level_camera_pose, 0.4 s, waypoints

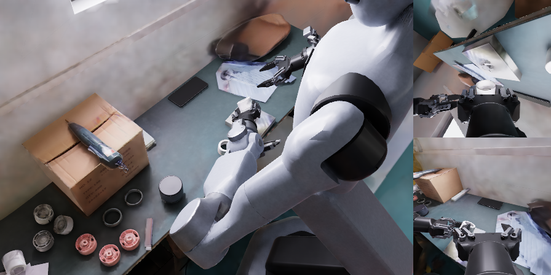R 183 829 1042, -80 58 14, 18 1 98, 90. L 138 900 982, 9 33 94, -86 50 -9, 53. Camera 1018, 0 74 68, 100 0 0
R546707510420558514518501598090 L535725495509533594414550491053

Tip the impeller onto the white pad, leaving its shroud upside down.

L535725495510533594401510508043
